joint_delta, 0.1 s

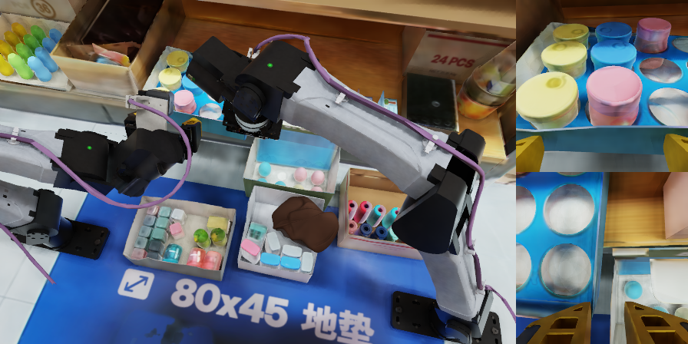R joints 68 127 131 -75 24 64, 250 31 194, 49 12 -86, 3 -99 -13, 17. L joints -70 72 37 -9 -63 -40, 235 191 173, 95 0 -32, 0 -100 -1, 75. Camera -125 -59 703, 46 10 -88, 21 -98 0

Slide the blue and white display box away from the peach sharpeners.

R533317280557548535499 L563523481634564606501
